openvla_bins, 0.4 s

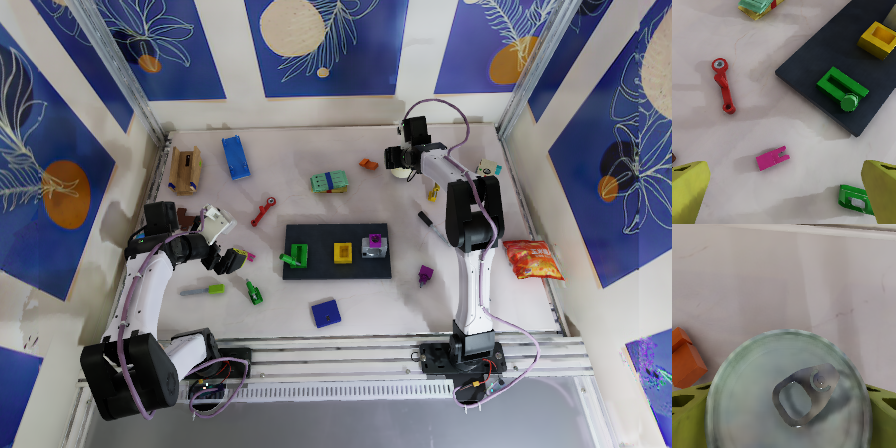R 208 -204 1137, -4 -16 99, 100 -10 2, 71. L -257 44 913, 55 -7 83, 67 63 -39, 93. Camera 949, -2 -51 -86

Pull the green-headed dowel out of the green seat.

159 131 142 129 134 138 84 128 128 128 128 128 128 255
